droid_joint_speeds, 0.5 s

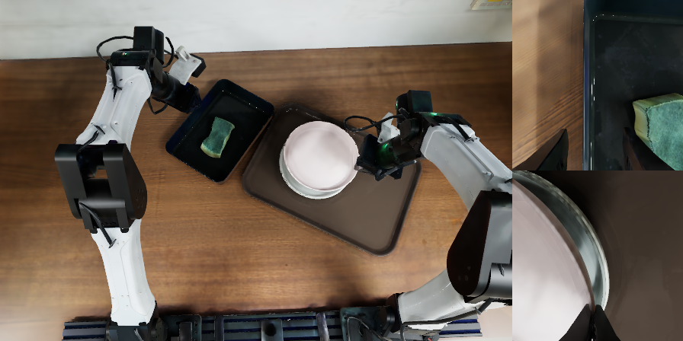R joints -6 104 69 -51 -19 17, 346 -227 71, 11 32 -94, -34 -88 -34, 3. L joints -3 136 121 -56 20 28, 535 173 87, 28 -35 -90, -55 -82 15, 36. Camera 70 26 790, 36 -1 -93, -4 -100 0

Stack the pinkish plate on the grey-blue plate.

[0.02, 0.01, 0.00, 0.01, 0.00, 0.02, 1.00, 0.01, 0.05, 0.09, -0.06, 0.02, 0.02, 0.63]
